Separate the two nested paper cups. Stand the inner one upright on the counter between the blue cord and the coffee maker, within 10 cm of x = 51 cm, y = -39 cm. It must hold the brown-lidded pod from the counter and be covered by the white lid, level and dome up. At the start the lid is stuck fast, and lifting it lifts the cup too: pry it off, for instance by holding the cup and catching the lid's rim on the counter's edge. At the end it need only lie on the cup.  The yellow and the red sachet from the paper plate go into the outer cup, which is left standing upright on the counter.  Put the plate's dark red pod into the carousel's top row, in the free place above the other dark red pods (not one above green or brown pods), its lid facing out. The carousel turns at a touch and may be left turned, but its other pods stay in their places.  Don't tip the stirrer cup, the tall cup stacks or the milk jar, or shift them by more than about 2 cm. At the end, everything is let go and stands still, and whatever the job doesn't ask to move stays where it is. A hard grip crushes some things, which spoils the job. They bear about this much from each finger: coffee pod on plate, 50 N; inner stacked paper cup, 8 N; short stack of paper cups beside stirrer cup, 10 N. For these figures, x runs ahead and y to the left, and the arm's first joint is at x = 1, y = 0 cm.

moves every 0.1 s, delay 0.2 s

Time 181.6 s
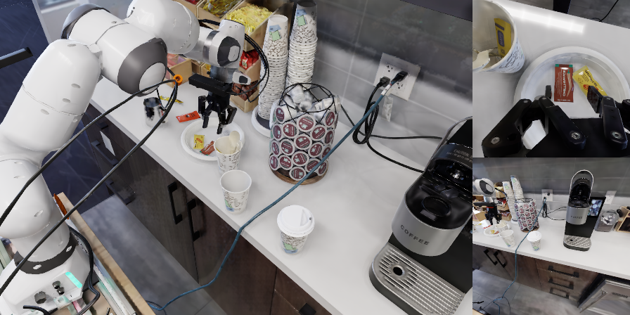C543 R477700490479592467416500555056e439587417

hold
hold
hold
hold
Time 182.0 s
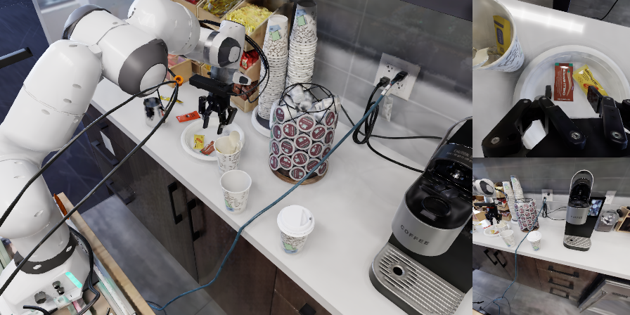C543 R477700490479592467416500555056e439588418

hold
R498512500500502500500
R497524501500504500500
R497536501500504500500
R497543500500504500500
R497537500500503500500
R498528500
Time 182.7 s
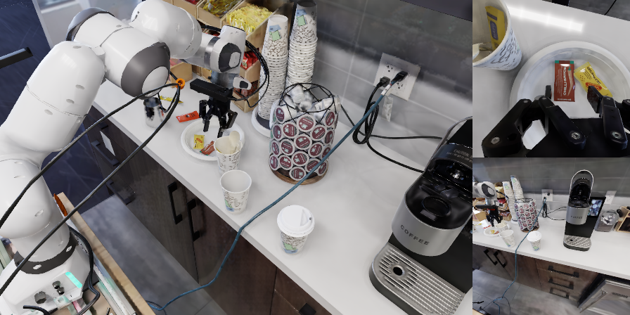C543 R477706491478592468417499555056e440590419

R499517500
R500510501
R501508501
R501508501
